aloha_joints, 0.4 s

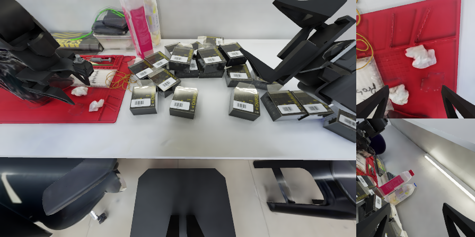R joints -73 70 94 -133 -15 -25 -9, 457 -126 199, 50 83 26, 33 -46 83, 71. L joints 110 -64 -115 105 81 -61 -72, 449 313 54, -1 0 -100, -98 19 1, 73. Torso joints 140. Base. Camera 220 24 299, 49 0 -87, 0 -100 0
[1.924, -1.123, -2.009, 1.839, 1.418, -1.068, -1.264, 0.73, -1.276, 1.230, 1.640, -2.329, -0.259, -0.433, -0.152, 0.71, 0.140, 0.000, 0.000, 0.000]

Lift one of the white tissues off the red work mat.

[1.942, -1.123, -2.027, 1.891, 1.461, -0.839, -1.311, 0.69, -1.276, 1.230, 1.640, -2.329, -0.259, -0.433, -0.153, 0.72, 0.140, 0.000, 0.000, -0.001]
